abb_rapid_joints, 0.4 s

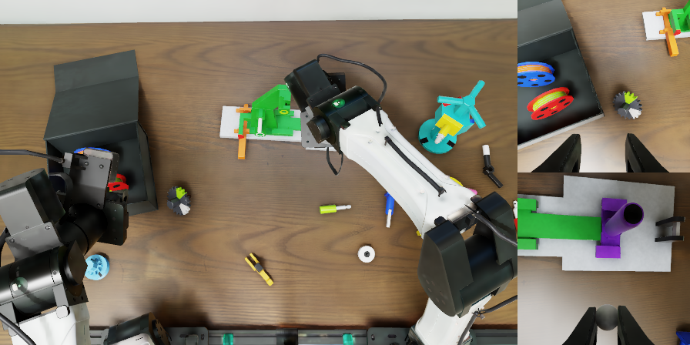R joints 30 111 89 -54 18 27, 398 -87 142, 38 -16 -91, -3 -99 16, 13. L joints 19 50 58 -61 19 24, 234 277 260, 65 -10 -75, -16 -99 -1, 27. Camera 42 40 915, 33 2 -94, 0 -100 -2
T_ROB_R: MoveAbsJ [29.9,110.5,89.4,-53.6,18.2,27.3], vmax, fine, tool0;
T_ROB_R: g_MoveTo 13.0;
T_ROB_L: MoveAbsJ [19.3,50.4,58.4,-60.7,19.2,24.0], vmax, fine, tool0;
T_ROB_L: g_MoveTo 26.6;

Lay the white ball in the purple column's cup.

T_ROB_R: MoveAbsJ [26.4,116.9,99.1,-54.2,22.4,21.7], vmax, fine, tool0;
T_ROB_R: g_MoveTo 0.0;
T_ROB_L: MoveAbsJ [19.2,50.4,58.9,-61.3,19.1,23.8], vmax, fine, tool0;
T_ROB_L: g_MoveTo 27.0;
